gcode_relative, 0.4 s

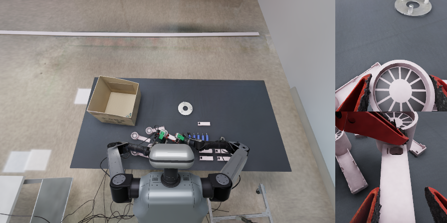R 326 -52 86, 36 75 -56, 90 -43 0, 47. L 362 36 106, 75 -36 -56, -44 -90 -1, 58. Camera 73 28 1246, 39 -2 -92, -1 -100 2

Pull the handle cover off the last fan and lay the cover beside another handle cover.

T1 G91 G1 X-2.1 Y0.9 Z-0.1 A0.3 B0.3 C0.1 S0.0
T2 G91 G1 X0.0 Y0.5 Z-0.2 A-0.2 B0.0 C-0.2 S17.1
